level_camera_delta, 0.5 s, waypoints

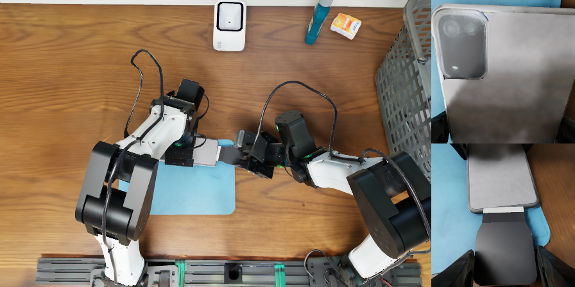R 58 889 254, -76 62 17, 21 -2 98, 46. L -85 903 276, -1 100 -1, 10 1 100, 76. Camera 919, 0 95 31, 100 0 0

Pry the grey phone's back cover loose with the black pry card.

R474502504500488502487 L504504499498499499487
